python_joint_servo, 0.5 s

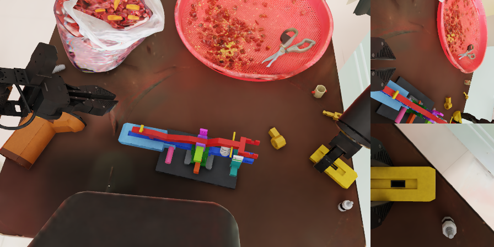R joints -80 -66 94 -101 135 -74 -32, 398 -403 17, 0 0 -100, -74 68 0, 56. L joints -43 81 -47 -124 65 36 -24, 439 169 178, 37 -65 -66, -87 -50 0, 13. Camera 73 -45 819, 45 4 -89, 9 -100 0
right.servo_j([-1.388, -1.160, 1.649, -1.760, 2.350, -1.293, -0.562])
right.gripper.move(0.056)
left.servo_j([-0.754, 1.416, -0.817, -2.165, 1.126, 0.632, -0.423])
left.gripper.move(0.013)

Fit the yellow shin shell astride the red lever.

right.servo_j([-1.451, -1.189, 1.642, -1.826, 2.355, -1.350, -0.604])
right.gripper.move(0.044)
left.servo_j([-0.762, 1.377, -0.819, -2.148, 1.071, 0.601, -0.492])
left.gripper.move(0.054)
